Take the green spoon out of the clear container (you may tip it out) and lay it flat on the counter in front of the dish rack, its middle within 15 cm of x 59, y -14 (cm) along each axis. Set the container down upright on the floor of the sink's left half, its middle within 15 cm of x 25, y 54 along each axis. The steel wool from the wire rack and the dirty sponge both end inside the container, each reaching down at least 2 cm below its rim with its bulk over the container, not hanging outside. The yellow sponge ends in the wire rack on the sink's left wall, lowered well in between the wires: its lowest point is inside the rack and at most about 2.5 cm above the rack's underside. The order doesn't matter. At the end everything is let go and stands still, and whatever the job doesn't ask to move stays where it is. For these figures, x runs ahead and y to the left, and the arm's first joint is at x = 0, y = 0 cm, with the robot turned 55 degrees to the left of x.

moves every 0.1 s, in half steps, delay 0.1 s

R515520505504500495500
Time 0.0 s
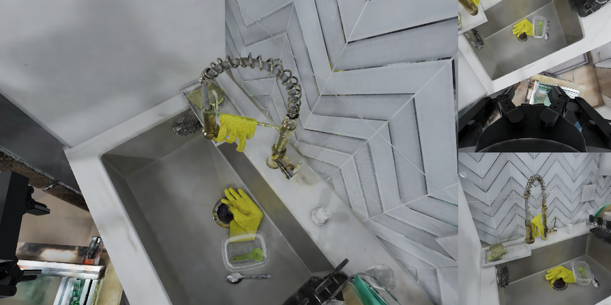C564 R424607263504600503517502401085

R532540511509502491500
R556570518515502483500
R569586522519502478500
R581604526523502476500
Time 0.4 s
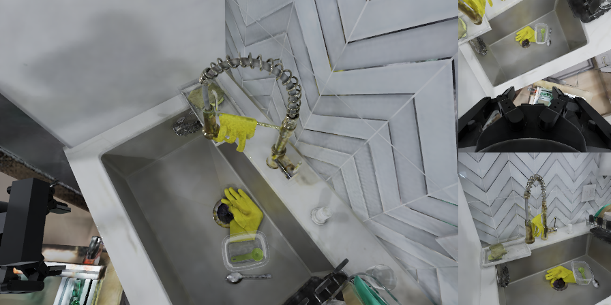C564 R433617266513598511517508402085

R583610527523504476500
R581608526522504477500
R577604524521502479500
R562582519518502482500
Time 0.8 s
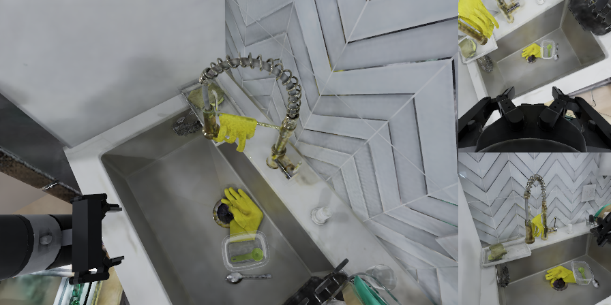C564 R448636271529592525517520404085

R547568514513502486500
R522536506505502494500
R506520501
R496504498
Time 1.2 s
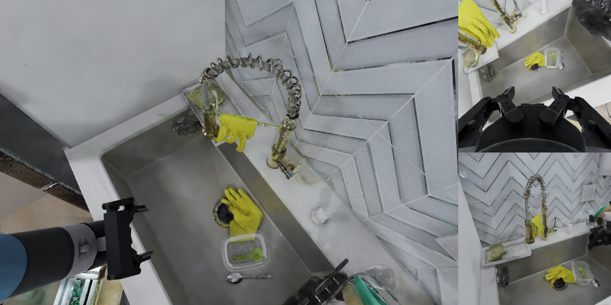C564 R454643273535589530518525405085

R496504498
R496504498
R496504498
hold
hold
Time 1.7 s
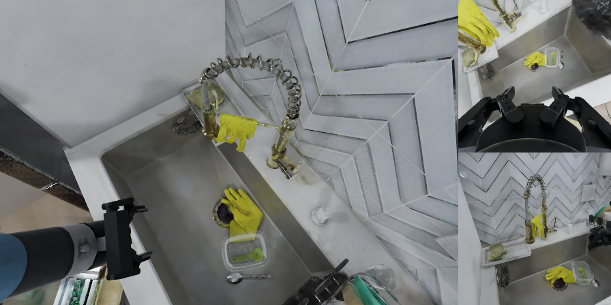C564 R454644273535589529518524405085

hold
R513516502497500501500
R524532505493500501500
R549564513487500500500
R564584515482500500500
R585610521477500502486
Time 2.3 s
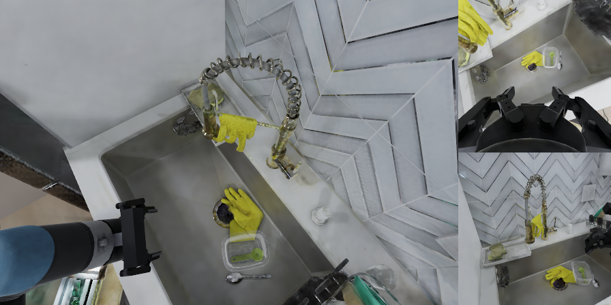C564 R461654275534591523517518403085

R593620523474500503486
R601628526474500503476
R599628525474502503489
R599628525472502502479
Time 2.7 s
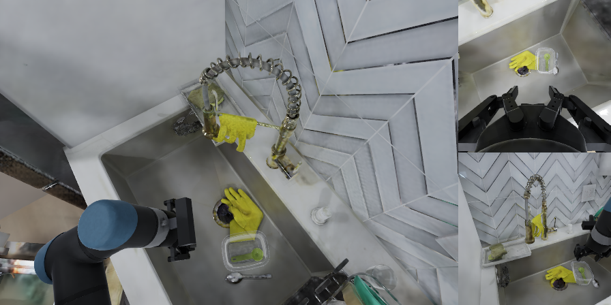C564 R476673278533594509517504402065

R597630525472500502489
R598630523472500502480
R596632522474500503491
R583618518479500503491
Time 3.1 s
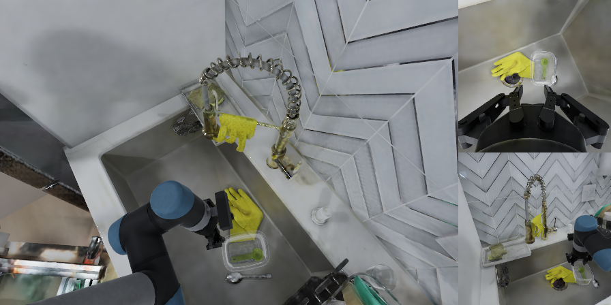C564 R497700283531595490516485402041

R567608512483500503500
R544576506488500501500
R531558504491500500500
R513528502
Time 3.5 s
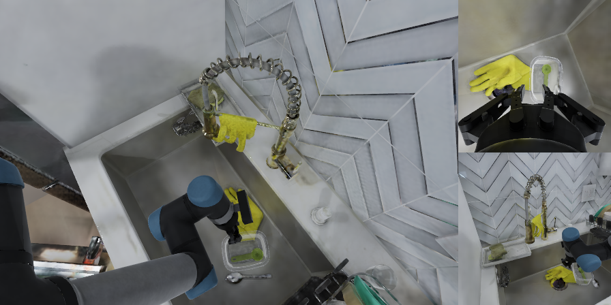C564 R506715284530594482516477404040

R505514503
hold
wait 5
R507516499497502501500
R513530495493504501500
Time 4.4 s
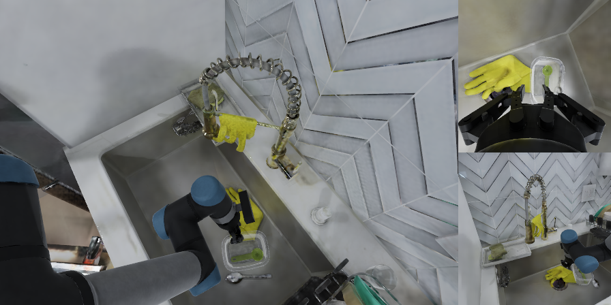C564 R507717284530594481516476404040

R517544493493504501500
R515546492493502501500
R512542493
R512534493
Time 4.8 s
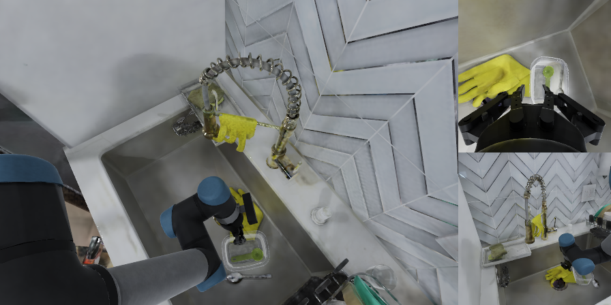C564 R510725283529593477515471405040

R509530491
R509528491
R506518492500502500460
R504506495500502500460
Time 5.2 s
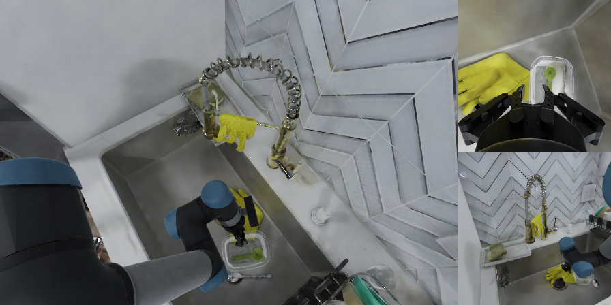C564 R511730282529593476515471405040

R504500497500502500461
R504500497500500500475
R503500499500500500489
R501500498500500500491
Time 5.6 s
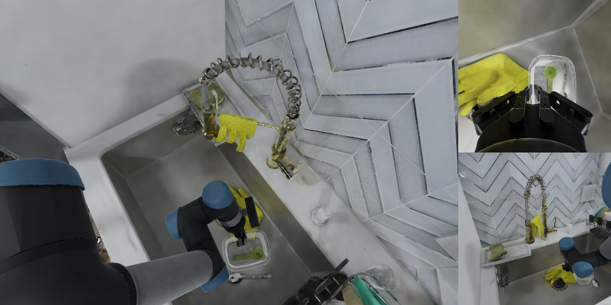C564 R512730282529593476515471405009

R501500498500500500491
R501500498500500500491
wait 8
R498482499
R495464497
R495450497
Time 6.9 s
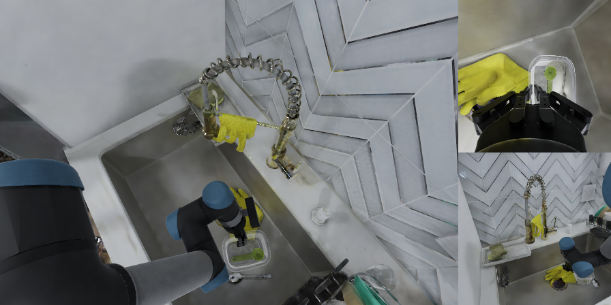C564 R511729282529593476514471405009

R496450498
R500466500
R500482500
R502494501
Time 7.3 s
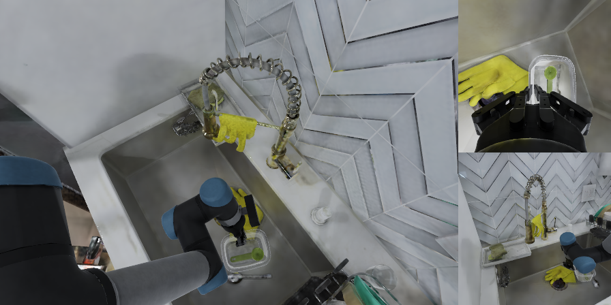C564 R511722281528593476514471405009

R502494501
R504492502
R504492502
R502494501
hold
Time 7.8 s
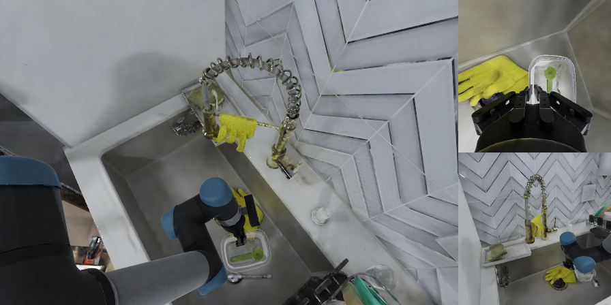C564 R511722281529593476514471405009

hold
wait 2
R493482492
R487466485502500501491
R473432469505498504491
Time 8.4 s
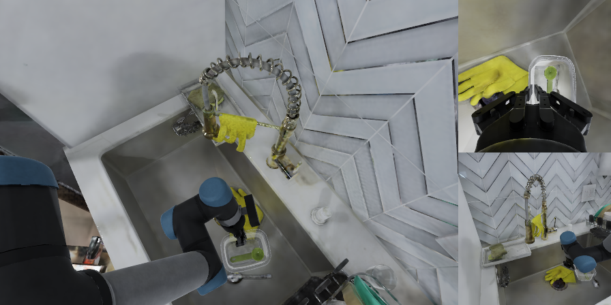C564 R510718280529593476514471405009

R463410458507496508491
R449384440510496511491
R442376432510496511491
R435372422511494514491
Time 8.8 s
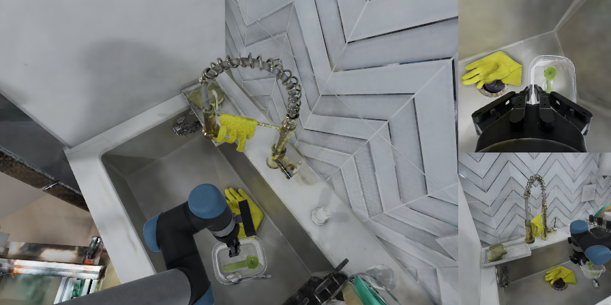C564 R502699270523596482518478404009

R436374420513494515491
R437378414516494517491
R436382411517496515491
R437390401522494515491
